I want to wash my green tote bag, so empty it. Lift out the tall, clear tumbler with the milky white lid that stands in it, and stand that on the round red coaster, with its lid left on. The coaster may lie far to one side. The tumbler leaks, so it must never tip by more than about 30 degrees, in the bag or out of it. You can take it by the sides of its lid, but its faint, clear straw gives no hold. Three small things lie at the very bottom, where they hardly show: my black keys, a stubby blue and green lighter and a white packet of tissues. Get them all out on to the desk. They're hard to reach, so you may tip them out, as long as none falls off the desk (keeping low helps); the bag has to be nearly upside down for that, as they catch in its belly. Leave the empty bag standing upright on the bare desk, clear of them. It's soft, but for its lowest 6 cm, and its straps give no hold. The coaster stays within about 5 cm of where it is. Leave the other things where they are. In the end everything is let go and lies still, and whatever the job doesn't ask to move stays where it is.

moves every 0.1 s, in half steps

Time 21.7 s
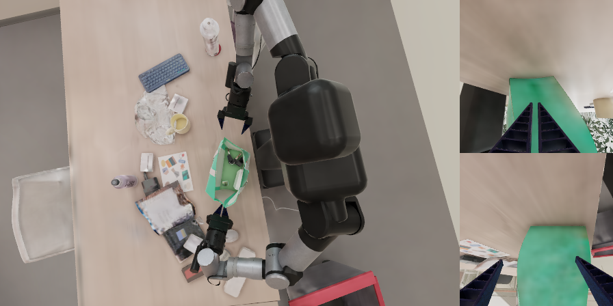C585 R503751296483578440597503477100e515644383 L491757208516574565403500524009e540688166

R543546446488512496500
R531536460490512496500
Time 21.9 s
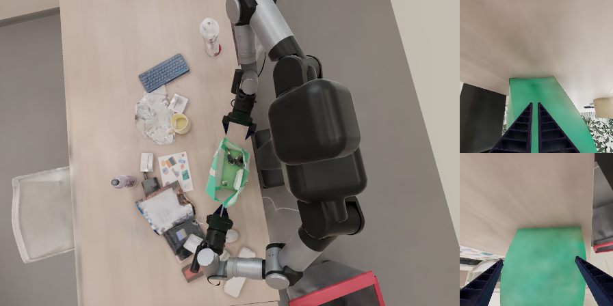C585 R507755291481576437596501472100e513653382 L491757208516574565403500524009e540688166

R519524473494508499500
R513516482e519536505
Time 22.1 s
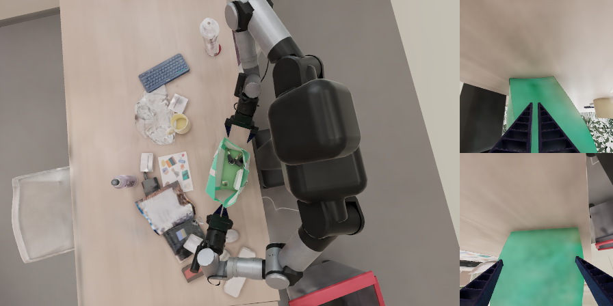C585 R509757289480575437596500471100e513657381 L491757208516574565403500524009e540688166

R503506492e523520510
hold
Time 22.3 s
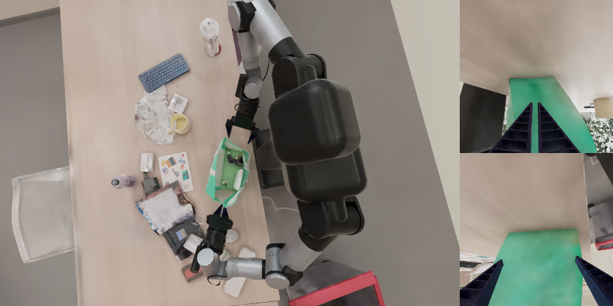C585 R510758288480575436595500470100e515659382 L491757208516574565403500524009e540688166

R496498501
hold
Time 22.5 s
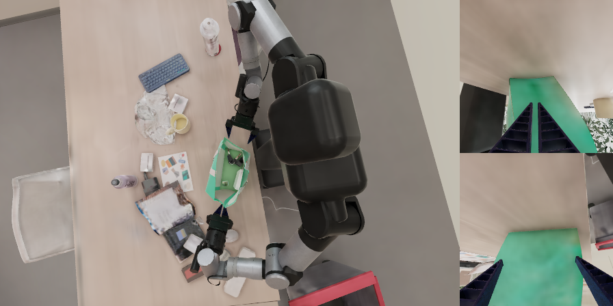C585 R509758288480575436595500470100e515659382 L491757208516574565403500524009e540688166

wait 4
R496506487 L503508519
R490514472 L507518542
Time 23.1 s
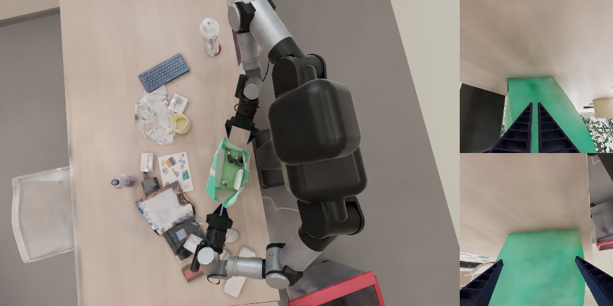C585 R509759287480575437595500470100e514661381 L491758211515574565403500523009e541689166

R486516463498498500500 L514522553
R485514465e494534487 L514518551
